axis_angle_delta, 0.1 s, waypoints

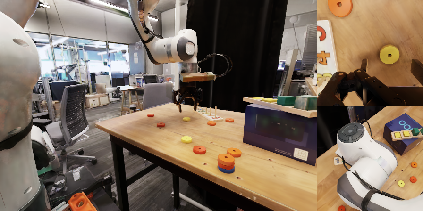R 626 151 48, 2 -1 -100, -87 50 -3, 66. Camera 62 -304 232, 63 75 -21, 76 -65 -3

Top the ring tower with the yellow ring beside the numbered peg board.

position: -0.5 0.2 0.2; rotation: 0.19 0.69 -0.70 1.7; gripper: 6.6
